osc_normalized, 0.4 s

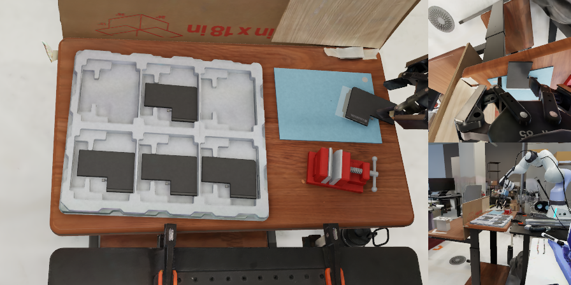R 573 -290 30, 22 47 -85, -92 39 -2, 57. Camera 148 200 851, 38 -19 -91, -9 -98 16

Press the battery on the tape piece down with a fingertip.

[0.112, 0.138, -0.020, -0.013, 0.010, 0.011, -0.33]
